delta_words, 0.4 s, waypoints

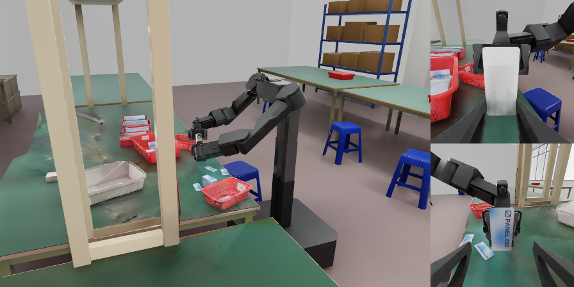R -106 658 1920, 11 -6 -99, -99 0 -11, 75. L -99 685 1860, -11 -5 99, 99 -2 11, 34. Camera 807, 0 34 94, 100 0 0

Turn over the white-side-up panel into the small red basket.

R right 8 down 2 near 40 tipnear 1 cw 1 tipright 1 open 1 L up 4 away 4 tipaway 1 close 8
